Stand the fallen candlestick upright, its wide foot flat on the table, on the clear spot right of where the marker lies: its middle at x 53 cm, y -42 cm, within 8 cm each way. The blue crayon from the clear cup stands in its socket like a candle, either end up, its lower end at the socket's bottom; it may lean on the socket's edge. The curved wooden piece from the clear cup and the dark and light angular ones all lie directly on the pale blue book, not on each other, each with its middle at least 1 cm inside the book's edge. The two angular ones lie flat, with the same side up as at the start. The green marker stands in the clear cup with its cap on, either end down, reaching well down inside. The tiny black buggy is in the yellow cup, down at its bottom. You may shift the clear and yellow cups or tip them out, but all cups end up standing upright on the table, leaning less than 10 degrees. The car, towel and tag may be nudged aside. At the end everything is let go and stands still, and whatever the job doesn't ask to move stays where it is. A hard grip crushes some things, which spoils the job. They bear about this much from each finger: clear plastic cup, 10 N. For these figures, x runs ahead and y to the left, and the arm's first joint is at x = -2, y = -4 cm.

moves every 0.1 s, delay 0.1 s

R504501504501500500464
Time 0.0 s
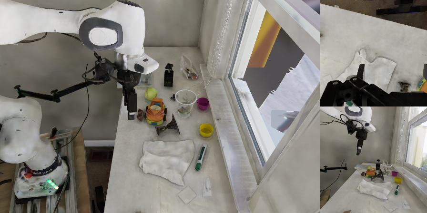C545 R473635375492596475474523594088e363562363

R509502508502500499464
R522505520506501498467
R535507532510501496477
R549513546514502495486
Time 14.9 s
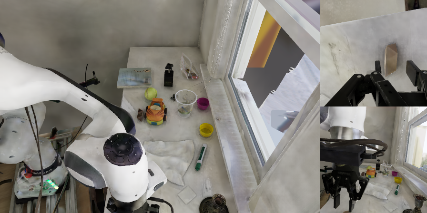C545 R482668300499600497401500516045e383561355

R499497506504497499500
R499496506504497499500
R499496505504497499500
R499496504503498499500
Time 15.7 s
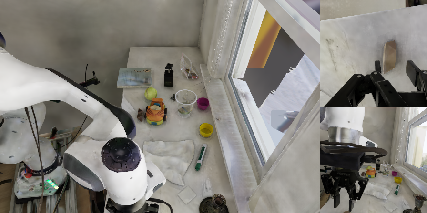C545 R482667301500600501401500513045e383561355

R500499502
hold
hold
hold
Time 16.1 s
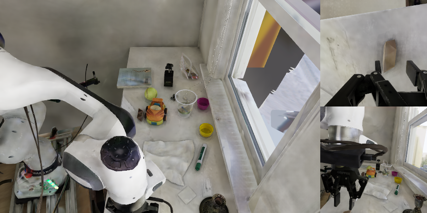C545 R482667302500600501401500513045e383561355

hold
R499506501
R498510502
R498520503500502500500
R498530503
R500535501
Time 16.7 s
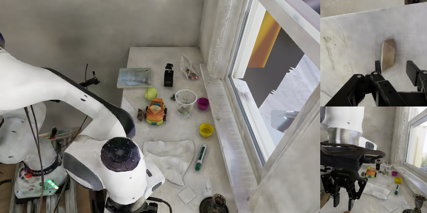C545 R481669303499600502401499513045e384561356

R502537499498502499500
R503533497498502499500
R504527495
R504519495
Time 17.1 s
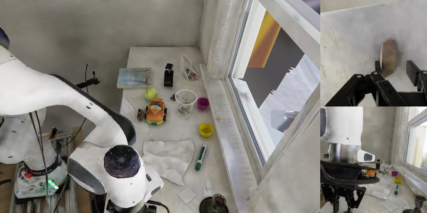C545 R480678304498600502401498514045e386561356

R504512494
R504508494
R504506495
R504506495
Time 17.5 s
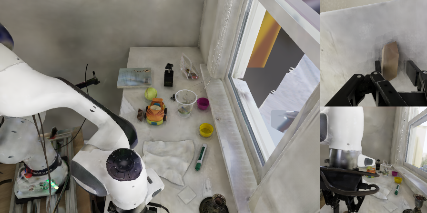C545 R481679304498600501401498515045e388561356

R504506495
R503506496
R502505498
R501503500
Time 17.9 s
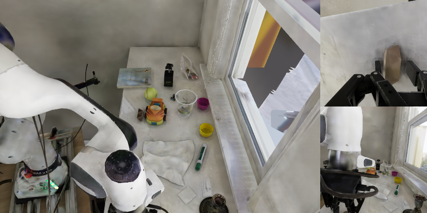C545 R481680302500600500401500516045e389561356

hold
R501499502
R501499502
R501499501
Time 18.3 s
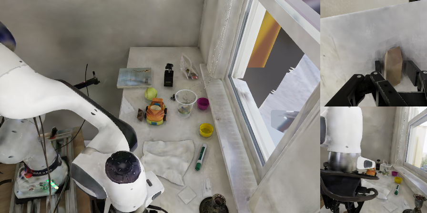C545 R481681302500600500401500516045e389561355

hold
hold
hold
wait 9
R500498500500500500460
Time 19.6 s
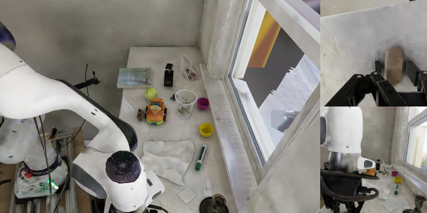C545 R481681303500600500401500515045e389561355

R500498500500500500460
R500499500500500500460
R500499500500500500468
R499500500500500500477
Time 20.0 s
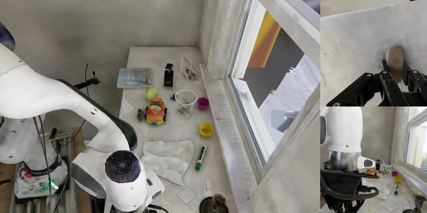C545 R482681303500600500401500515021e389561355

R499500500500500500479
R499494500500500500479
R499487500500500500479
R498475505
R497465510
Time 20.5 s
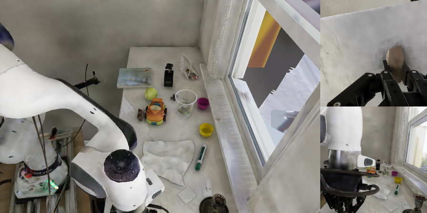C545 R482678302502600500401501515021e387561356

R493467530
R491473548
R487481569498501503490
R483487584498501503490
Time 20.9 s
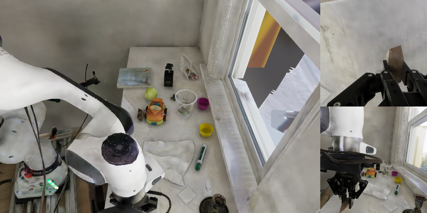C545 R483670313502600502401501514021e378561356

R480491592498502502490
R478493594498502501490
R477495592497502501490
R476496590497502501490
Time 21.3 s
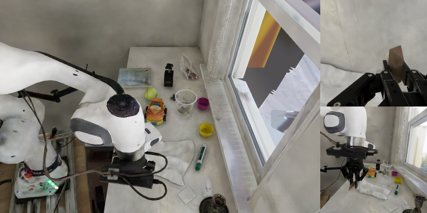C545 R479667341501600503401500513021e367562358

R477497589497503501490
R478498590498503501490
R480499590499504501490
R480500590499504501490
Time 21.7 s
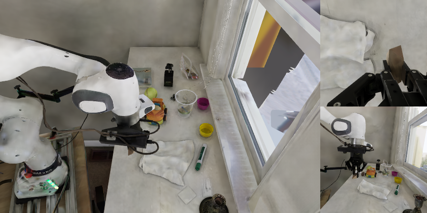C545 R474665369501600501401501512021e360564358

R481501588499504502490
R482502588498503502490
R483503587498503502490
R485504587498503502490
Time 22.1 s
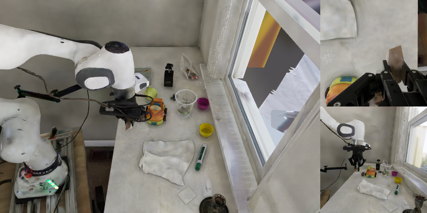C545 R468664397501600502401501512021e359564358

R489505588498504502490
R494506590498504501490
R497507592498504501490
R498509594498503502490
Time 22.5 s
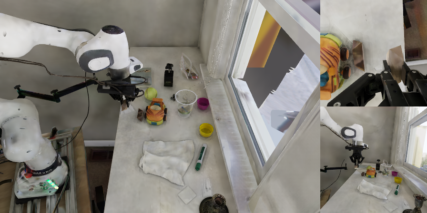C545 R463664419502600502401501512021e363563361

R498511595499503502490
R498513597499503502490
R498515597499503502490
R498516597499503502490
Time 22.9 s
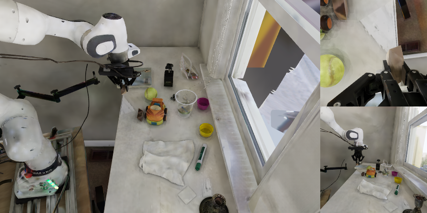C545 R458665450502600502401502512021e375561370

R500517586499503502490
R502517575498503501490
R505525553498503501490
R507532535498503501490
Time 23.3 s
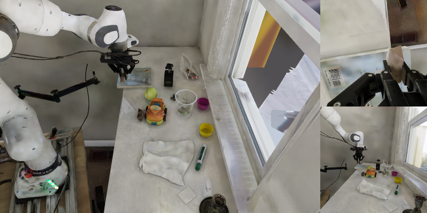C545 R455668472500600502401500513021e387561379

R507533519498503500490
R507531510498503500490
R505521506498502499490
R504513505498502499490
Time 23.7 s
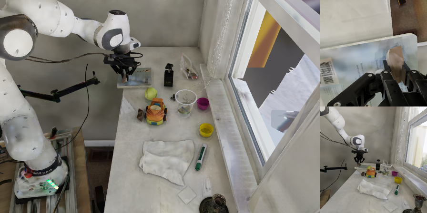C545 R455675476498600502401498514021e394563383

R503508504498502498490
R503505503498502498490
R502506503498502498490
R502506503498502498490
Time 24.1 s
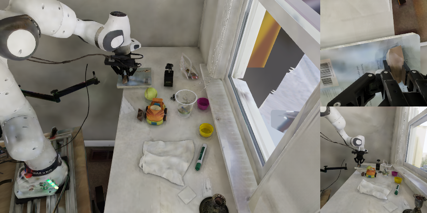C545 R456676476499600501401499514021e395563384

R502506503
R502505503
R502503501
R501503500
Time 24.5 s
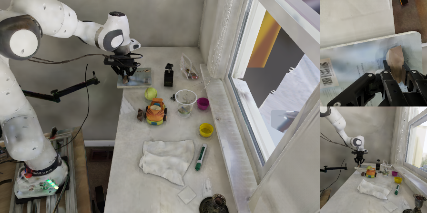C545 R456677477501600500401500515021e395563385

R501503499
R500502499
R500502499
R500502499500500501517
R500502499500500501517
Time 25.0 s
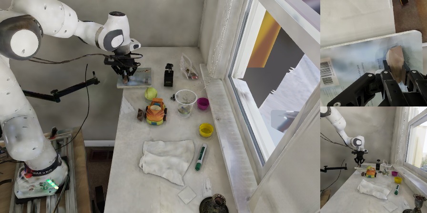C545 R456677477501600500401500516021e396564385

R500502499500500501517
R501502499500500500510
R501495498
R501489498
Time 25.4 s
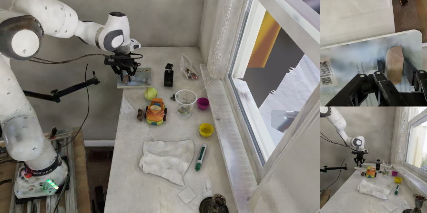C545 R456677477500600500401500515038e396564385

R502477493500500500493
R503465488500499499493
R506460469499498497495
R508459450499497495500
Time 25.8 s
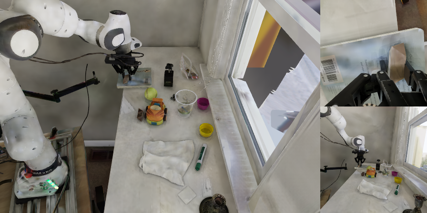C545 R459673477502600501401501516031e394563383

R512464428498496493500
R512472412498495492500
R511481402498494491500
R510488400498494490500
